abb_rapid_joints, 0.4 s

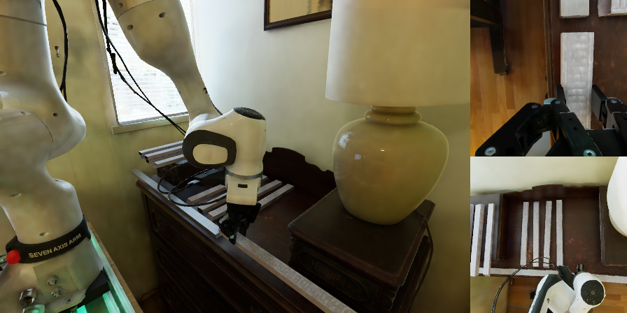R joints -46 9 15 -152 11 157 51, 355 -191 42, 1 13 -99, 100 -2 0, 32. Camera 5 -563 463, 64 69 -35, 73 -68 -1
MoveAbsJ [-46.0,8.7,15.4,-152.4,11.1,157.3,51.2], vmax, fine, tool0;
g_MoveTo 32.3;

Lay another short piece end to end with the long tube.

MoveAbsJ [-46.7,14.4,15.5,-150.2,10.0,159.8,49.4], vmax, fine, tool0;
g_MoveTo 0.0;
